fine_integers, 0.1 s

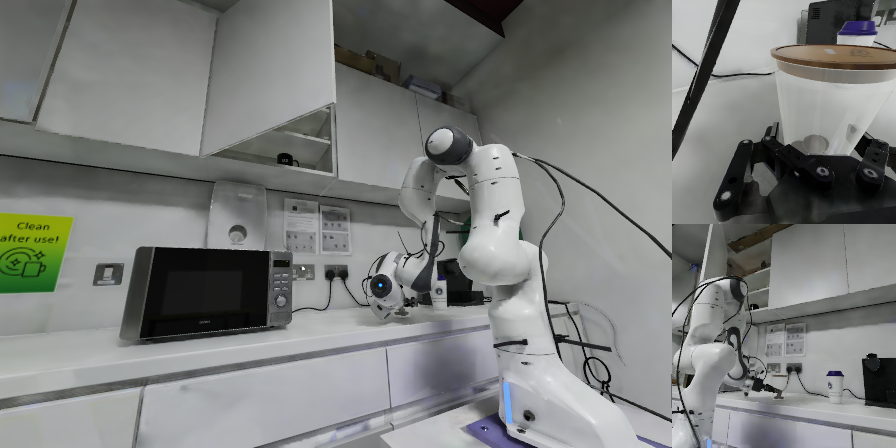R 475 -45 42, 66 -70 -26, -73 -68 0, 88. Camera -367 600 134, 89 -38 25, -39 -92 -3
47484,-4516,4226,19890,-8651,15317,8780

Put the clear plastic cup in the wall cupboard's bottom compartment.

47319,-4500,4197,19889,-8582,15306,8381
